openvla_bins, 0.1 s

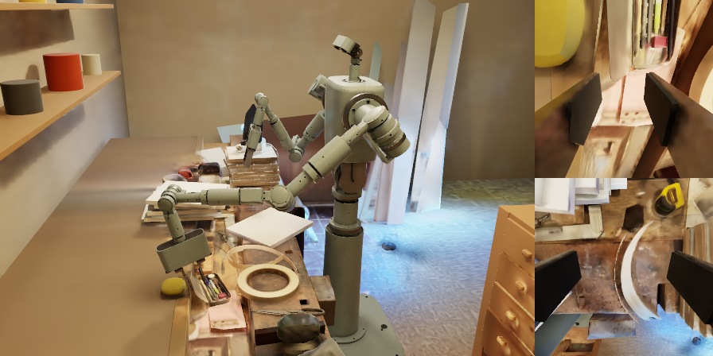R -101 -81 2307, -26 92 30, -7 -33 94, 88. L -234 348 1556, 24 88 41, 90 -36 23, 42. Camera 970, 0 -94 -34

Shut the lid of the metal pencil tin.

128 128 128 128 128 128 254 129 133 131 128 128 128 120
